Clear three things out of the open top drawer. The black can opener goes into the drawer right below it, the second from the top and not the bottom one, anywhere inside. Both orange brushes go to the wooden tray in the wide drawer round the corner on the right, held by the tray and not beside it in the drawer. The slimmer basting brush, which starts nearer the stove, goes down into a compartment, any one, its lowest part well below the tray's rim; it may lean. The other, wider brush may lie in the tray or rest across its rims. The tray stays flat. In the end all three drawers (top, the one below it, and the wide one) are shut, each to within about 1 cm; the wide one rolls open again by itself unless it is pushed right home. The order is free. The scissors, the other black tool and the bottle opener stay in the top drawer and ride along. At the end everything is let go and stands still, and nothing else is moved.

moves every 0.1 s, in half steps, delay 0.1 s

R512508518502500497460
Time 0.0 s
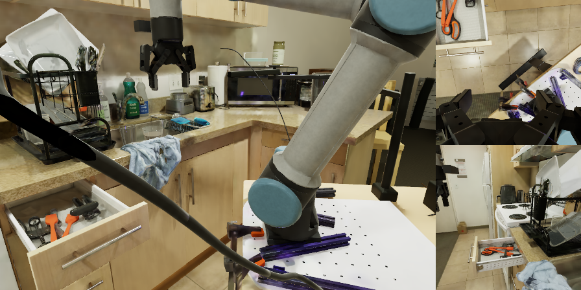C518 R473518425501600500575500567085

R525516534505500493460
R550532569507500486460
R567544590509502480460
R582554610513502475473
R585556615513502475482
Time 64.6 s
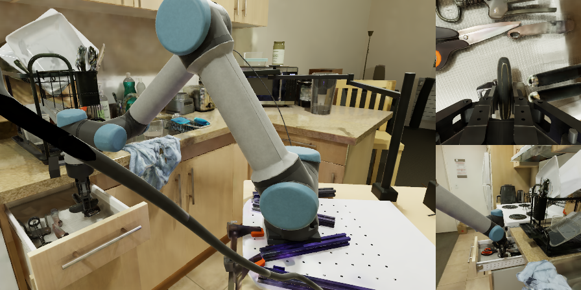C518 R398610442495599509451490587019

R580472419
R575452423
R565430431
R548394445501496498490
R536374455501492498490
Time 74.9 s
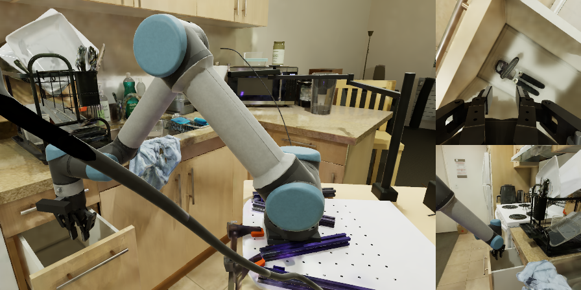C518 R395630429499600504401499515033

R565442428509426501500
R585474413509426501500
R592488406510426502500
R587510414509430501500
R572520428509432501500
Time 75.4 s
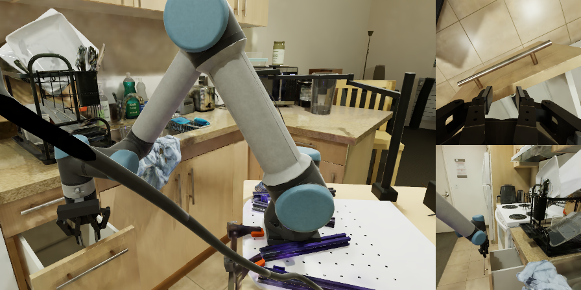C518 R413622412495599509409499458033

R542552456508450503500
R523574474508464506500
R499594497507480507500
R491596506507482507500
R488584511505486503500
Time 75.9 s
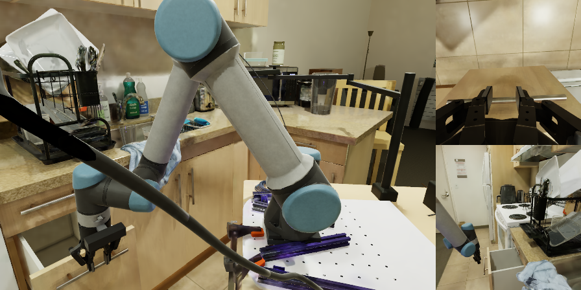C518 R420637404488598512428500430033

R490566510503488502500
R494534508
R497514505
R498498503
hold
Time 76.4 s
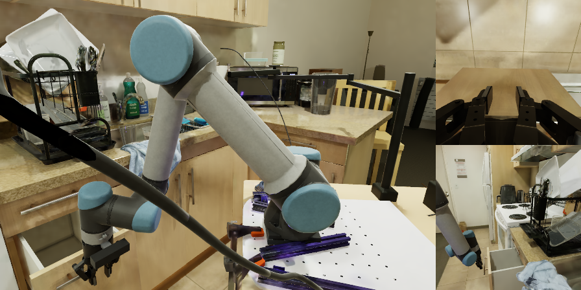C518 R418648406485598513433500426033

hold
R494498505
R489498509502502501500
R484498513
R485498514
R480500518
R477500523502500501500
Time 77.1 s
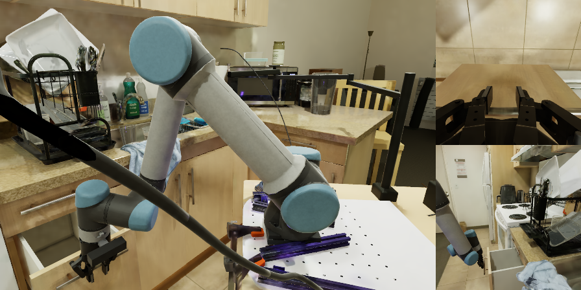C518 R416647408485598514432500426033

R463498535
R454496546502500504500
R435496562
R424496571502502504500
R414494579503502502500
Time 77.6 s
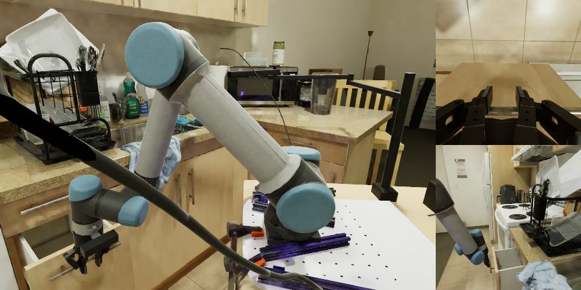C518 R406647417483597515432500426033

R412492580505500503500
R412492580511500512500
R414494582518500523500
R416494578523502526500
R418492577523500526500
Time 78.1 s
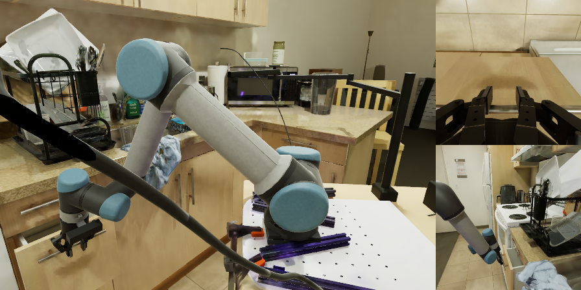C518 R387646434475594523432500427033

R429492567516500519500
R437490559511500512500
R455490544505502506500
R463490535
R477492523
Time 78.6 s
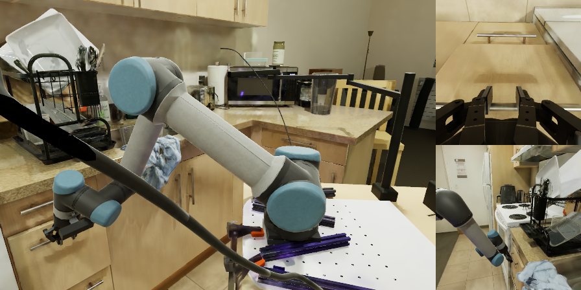C518 R373645447466588532432500427033

R483492517
R492494509
R495494507
R497496505
R497496505
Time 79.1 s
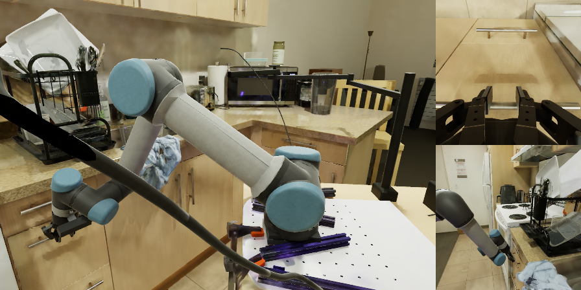C518 R371645449465588532432500427033

R497496505
R497496505
R498496503
R498496503
R512490489500500500540
R526486477500500500540
R547470457500498500540
R558458445500498500539
R556426444500498500526
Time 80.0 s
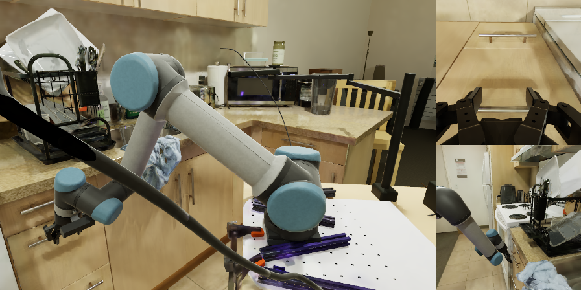C518 R377642445466588532432500427065

R546404451500500500513
R532376464
R525364471
R520354478
R520356478
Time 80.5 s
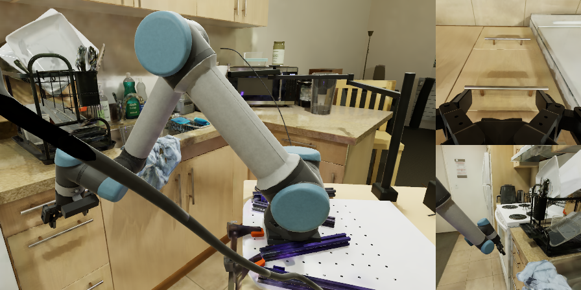C518 R385618437466588532432500427085

R520364478
R519372476
R515404481
R510430485
R507466490
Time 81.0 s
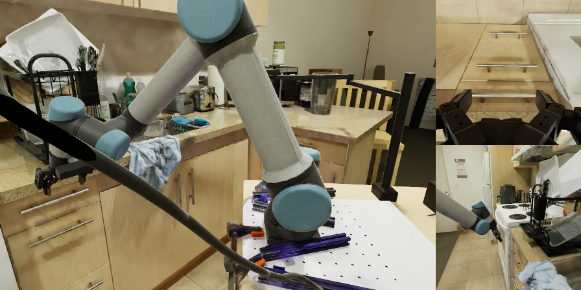C518 R389590433466588532432500427085

R504484491
R502496494
R502498494
R502498494
R502498494
R501498496
hold
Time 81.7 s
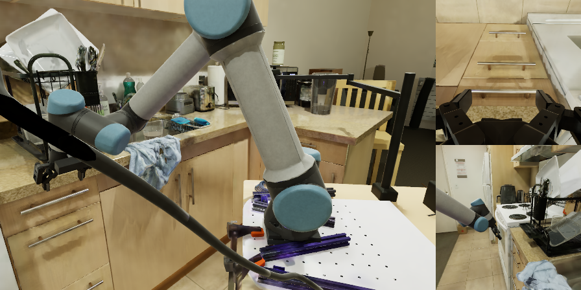C518 R389587433465588532432500426085

hold
hold
hold
hold
hold
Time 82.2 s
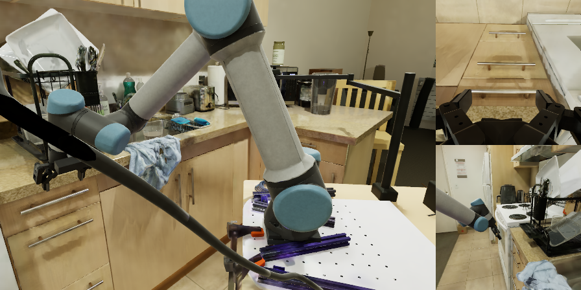C518 R389587432465588532432500426085

hold
hold
hold
hold
hold
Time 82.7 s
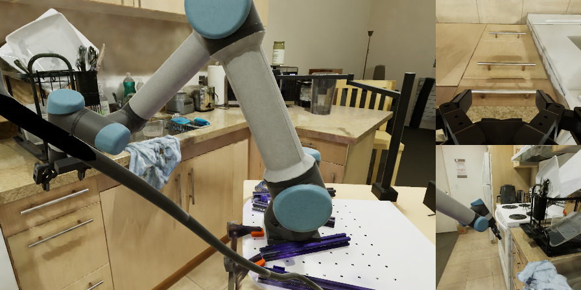C518 R389587432466588532432500426085

done
